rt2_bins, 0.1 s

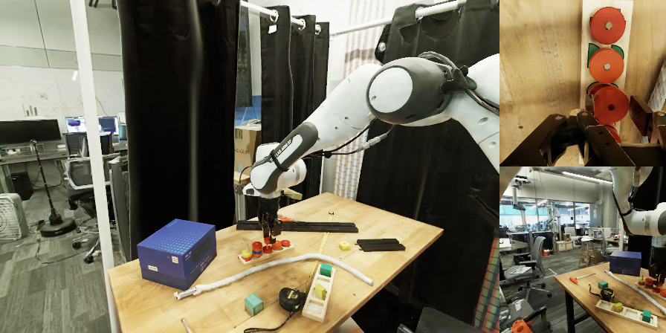R 664 -123 64, -1 -2 -100, -96 28 0, 35. Camera 136 473 532, 70 -67 -24, -69 -72 -2

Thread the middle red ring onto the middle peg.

0 128 128 128 128 128 128 187
